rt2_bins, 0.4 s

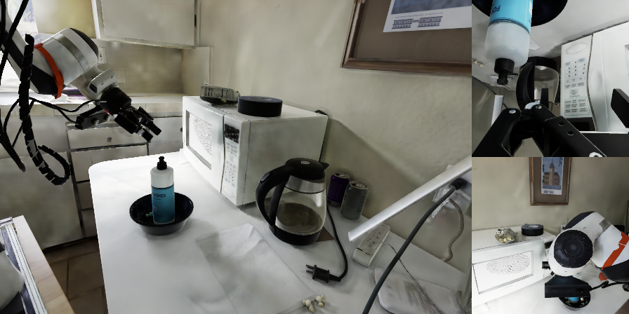R 429 134 247, 48 -61 -63, 77 64 -3, 68. Camera 70 -513 465, 70 61 -36, 67 -74 7

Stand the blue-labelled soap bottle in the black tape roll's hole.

0 103 126 121 124 121 102 27
